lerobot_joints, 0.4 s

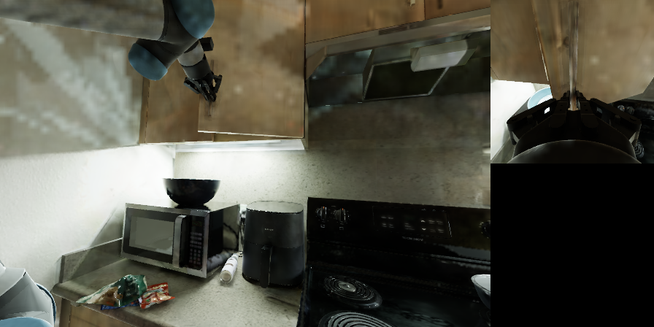R joints -204 -116 96 -136 -58 -13, 486 71 702, 93 16 -34, 17 -98 0, 12. Camera -92 -301 420, 93 37 7, 37 -93 4
{"j1.pos": -204.5, "j2.pos": -115.7, "j3.pos": 95.5, "j4.pos": -136.3, "j5.pos": -57.9, "j6.pos": -13.1, "grip.pos": 14}

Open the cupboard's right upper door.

{"j1.pos": -204.0, "j2.pos": -115.5, "j3.pos": 95.2, "j4.pos": -135.8, "j5.pos": -58.8, "j6.pos": -12.9, "grip.pos": 29}
